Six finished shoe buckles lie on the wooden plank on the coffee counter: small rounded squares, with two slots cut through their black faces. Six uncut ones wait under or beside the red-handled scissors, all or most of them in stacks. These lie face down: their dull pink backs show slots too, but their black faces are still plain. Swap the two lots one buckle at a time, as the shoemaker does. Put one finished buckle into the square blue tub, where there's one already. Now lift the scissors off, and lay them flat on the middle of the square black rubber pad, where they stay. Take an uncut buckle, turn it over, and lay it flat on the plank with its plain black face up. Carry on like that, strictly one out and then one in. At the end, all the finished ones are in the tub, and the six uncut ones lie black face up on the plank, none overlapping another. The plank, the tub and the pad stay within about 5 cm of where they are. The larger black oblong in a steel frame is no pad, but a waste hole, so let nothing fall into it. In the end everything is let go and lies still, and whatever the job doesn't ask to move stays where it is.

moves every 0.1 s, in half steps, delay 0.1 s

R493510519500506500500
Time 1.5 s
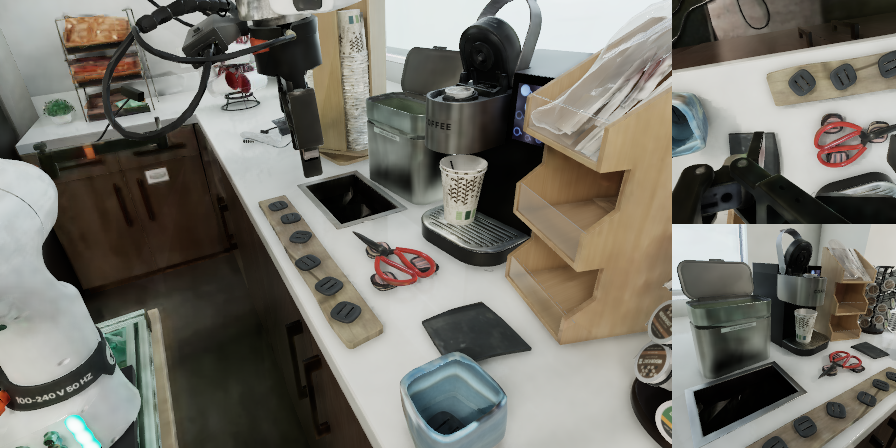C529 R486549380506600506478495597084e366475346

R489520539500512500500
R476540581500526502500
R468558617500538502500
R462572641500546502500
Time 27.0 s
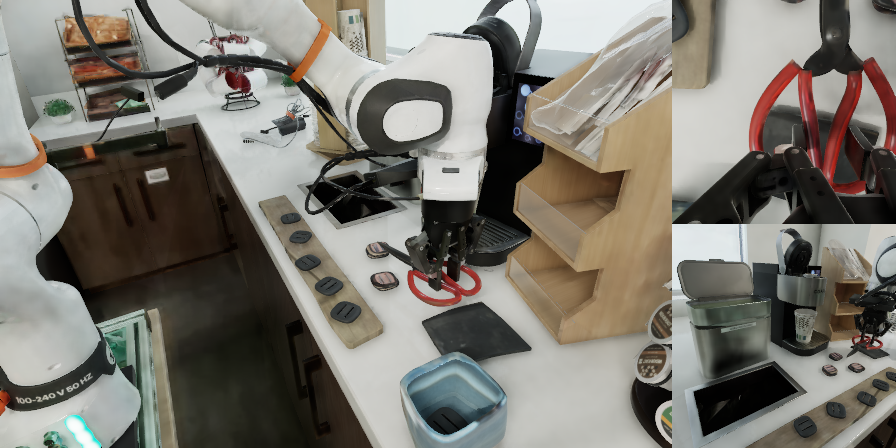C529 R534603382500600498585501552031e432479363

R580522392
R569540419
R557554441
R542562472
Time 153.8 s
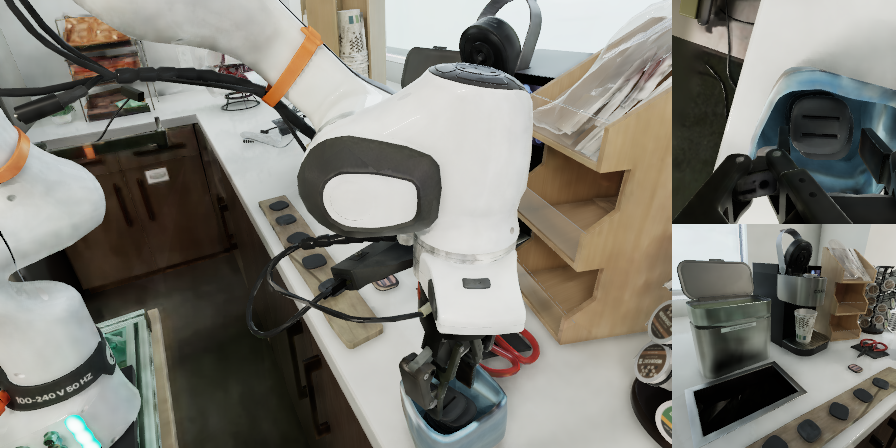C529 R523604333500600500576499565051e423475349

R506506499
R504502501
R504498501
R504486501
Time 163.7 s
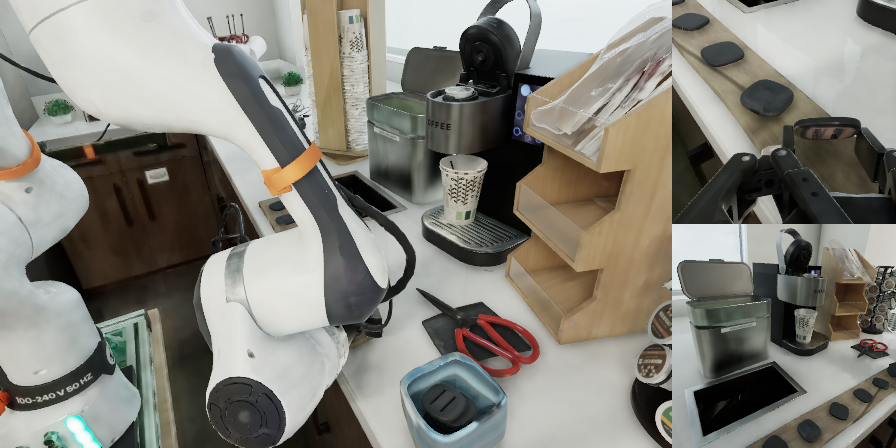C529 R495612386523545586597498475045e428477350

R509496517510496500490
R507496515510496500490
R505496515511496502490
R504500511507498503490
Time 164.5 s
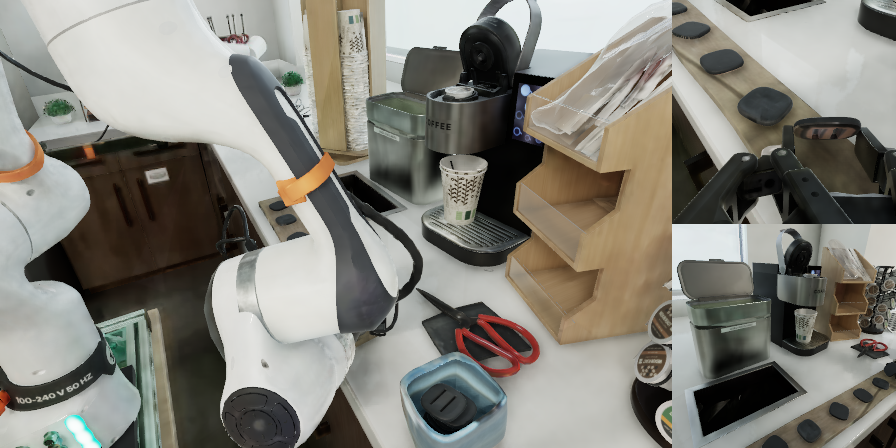C529 R496612388522541589597500476045e431478349

hold
R498496500
R498496500
R498496500
R498496500
R498496500
R498496500
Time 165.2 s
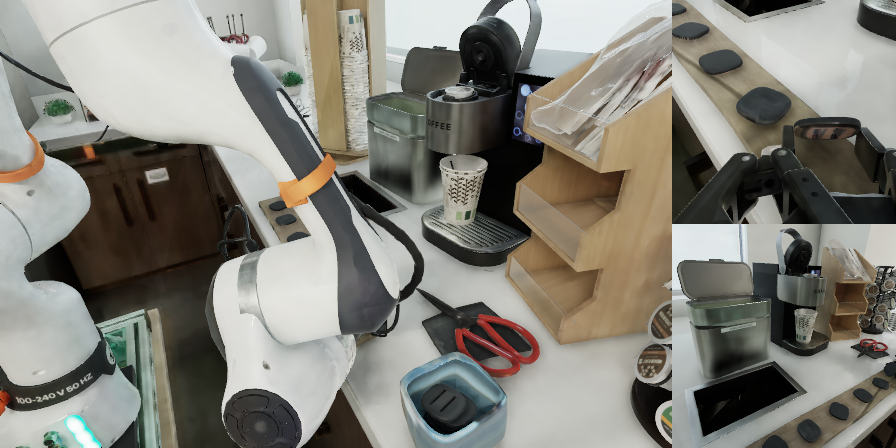C529 R497612388522541589597500476045e431478349

R498496500
hold
hold
R496500501
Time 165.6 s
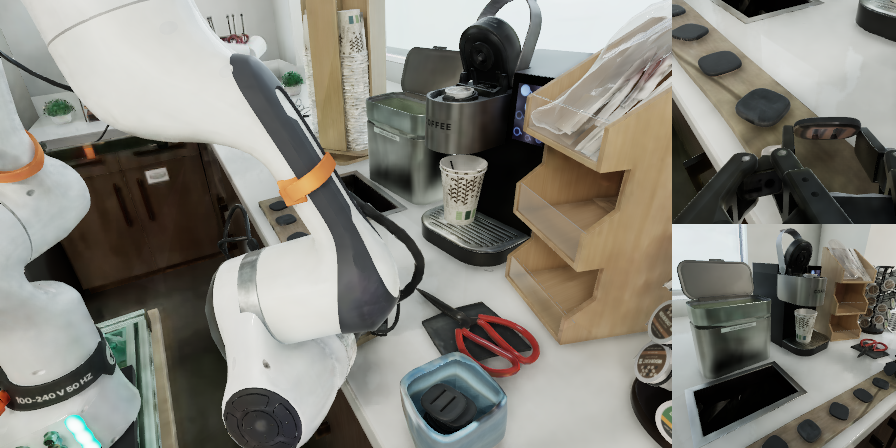C529 R497612388522541589597500476045e431478349

R494502501
R494502501
R494502501
hold
hold
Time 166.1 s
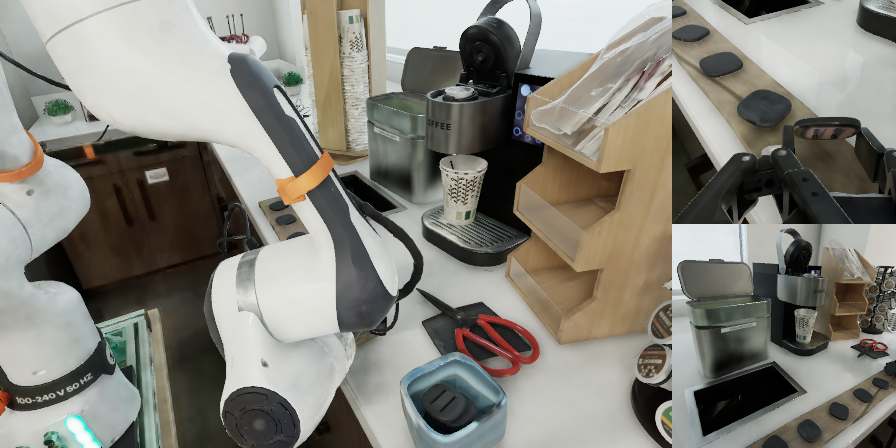C529 R496611388522541589597500476045e430478349

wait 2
R500506498
R500508498
R500508498500498498514
R500508498500498498513
R500508498500498498513
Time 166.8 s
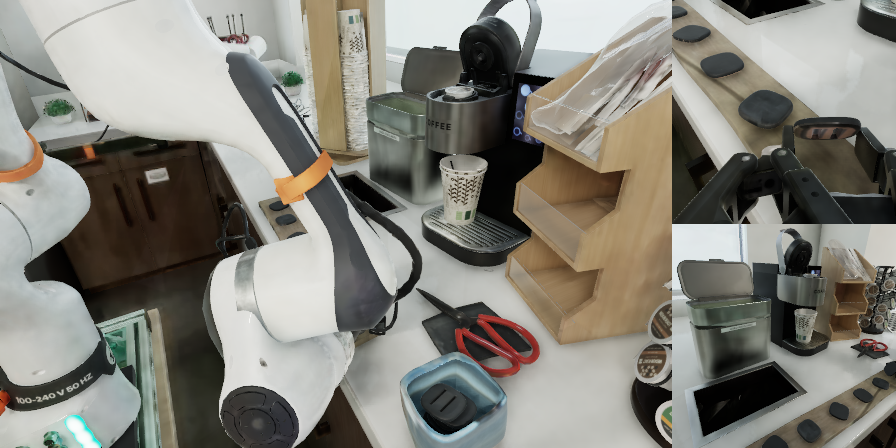C529 R496611388522541589597500476048e430478349

R500508498500498498507
R500508498
R500508498
R500508498
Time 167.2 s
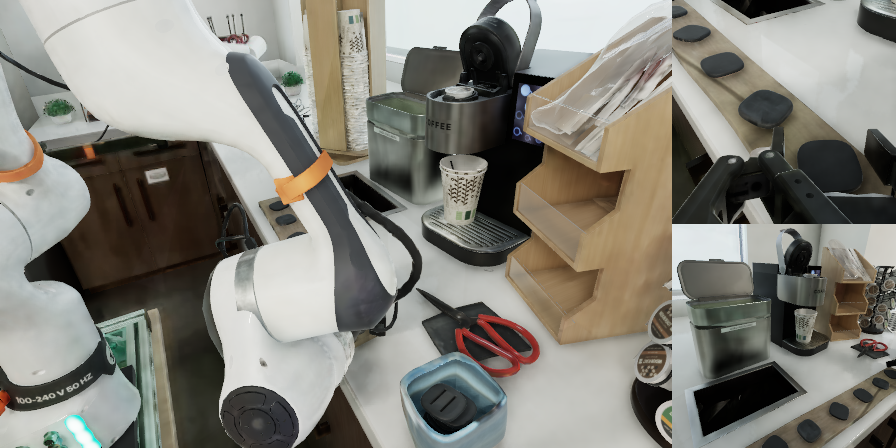C529 R496611388522541589597500476058e430478349

R502508498
R502506498
R504504497
R506502497
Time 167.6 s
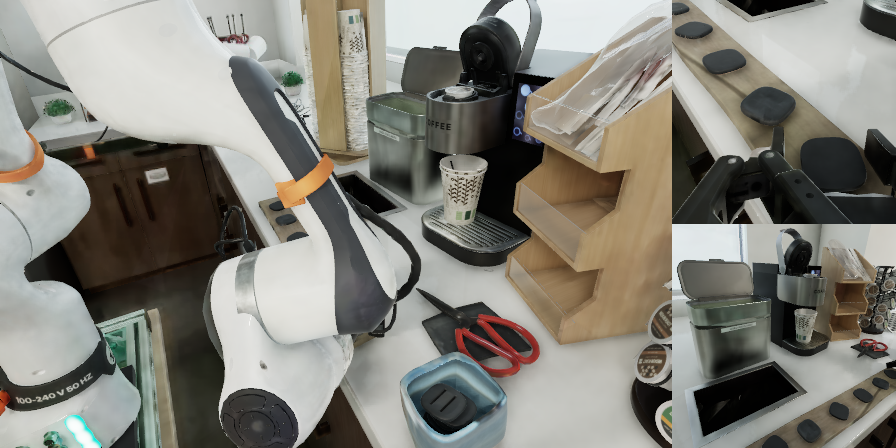C529 R496612388522541589597500476058e431478349

R506490497
R504480499
R502452500494502503500
R500424500491502504500
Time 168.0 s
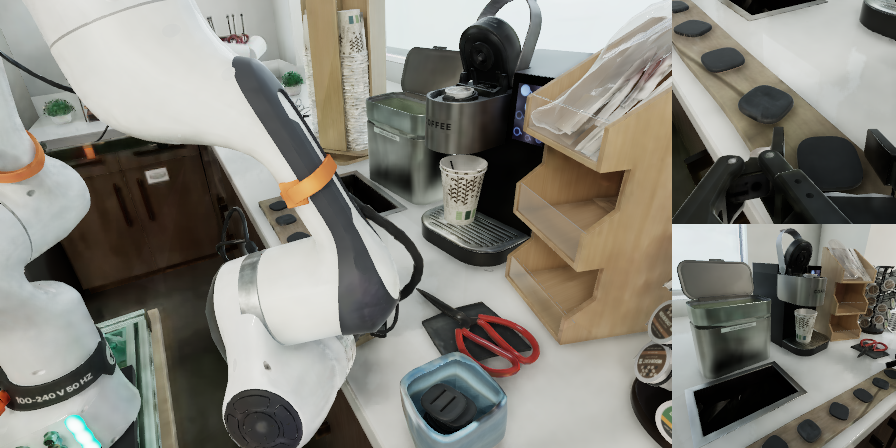C529 R496612388521541589597499477058e430478349

R500390498475502508500
R494366501461504511500
R489364506453504512500
R482370511449506511500
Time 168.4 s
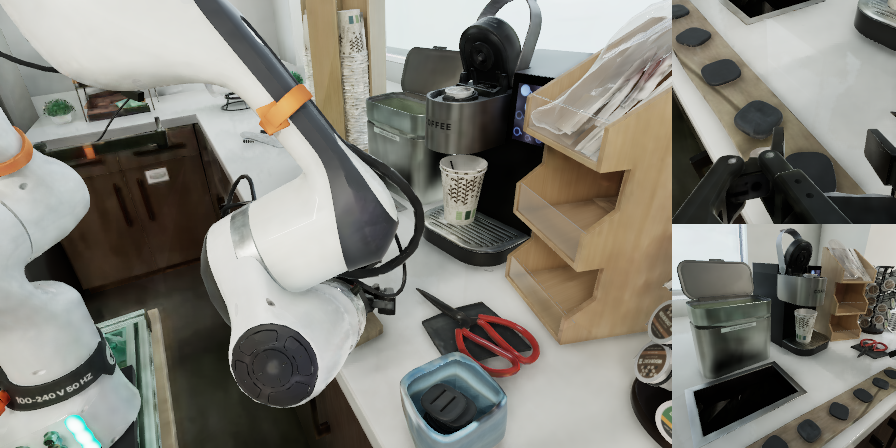C529 R499601386518552584598500479058e417473352

R475404510461506507500
R475436507470508505500
R474470503485508505500
R478492500493506505500
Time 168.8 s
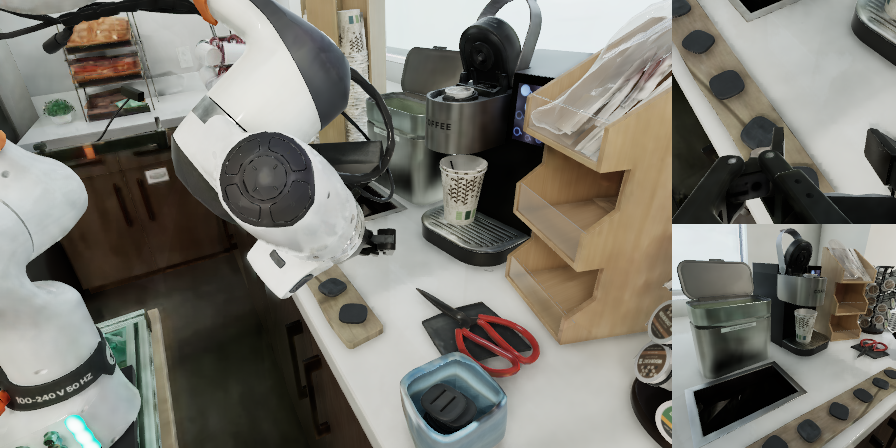C529 R499586387517568572598498479058e395469358

R482502501497506505500
R486504502499504504500
R491502504499504504500
R491500504
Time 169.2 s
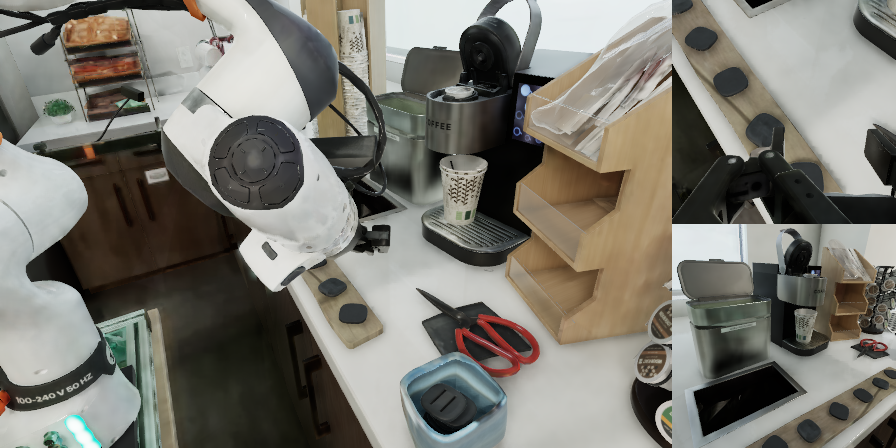C529 R497586387517569570598499478058e392469359

R492498503
R494498503
R495496505
R496496503
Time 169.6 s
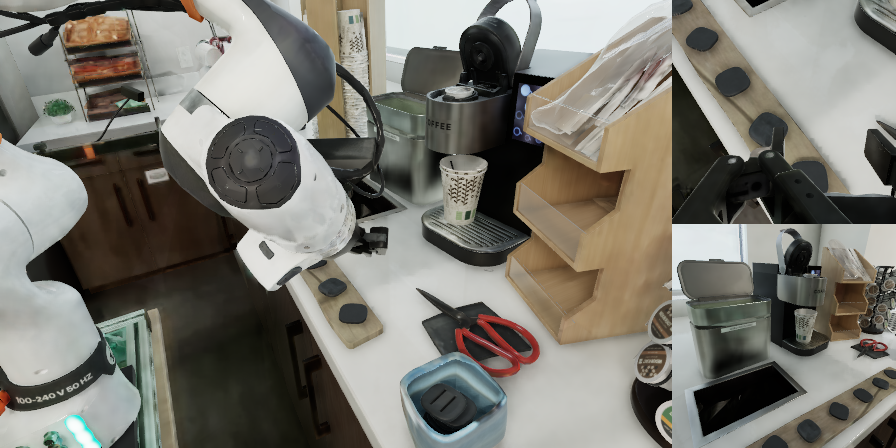C529 R496586387516569570597500477058e391469359

hold
hold
hold
hold
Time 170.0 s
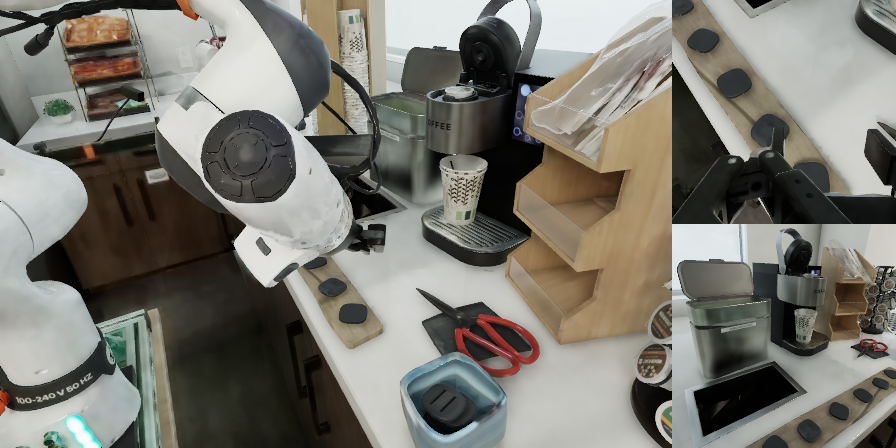C529 R496585387517570570597500477058e390469359

hold
hold
hold
hold
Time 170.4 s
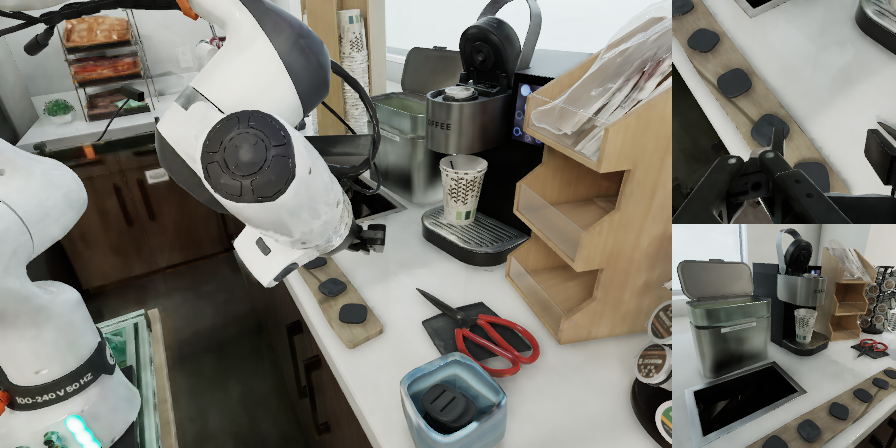C529 R496585387517570570597500477058e390469359

hold
hold
hold
hold
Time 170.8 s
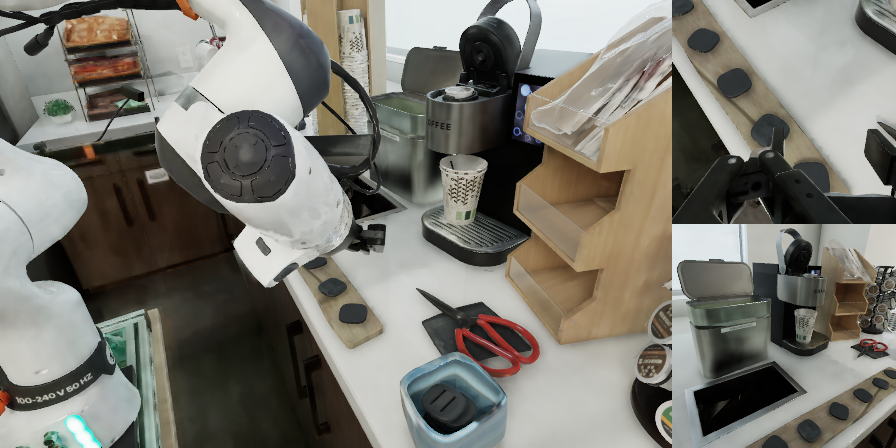C529 R496585387517570570597500477058e390469359

hold
hold
hold
hold
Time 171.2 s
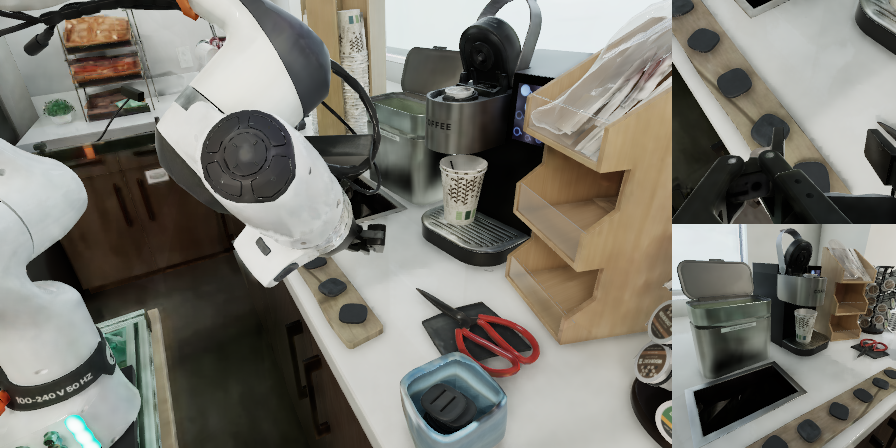C529 R496585387517570570597500477058e390469359

done
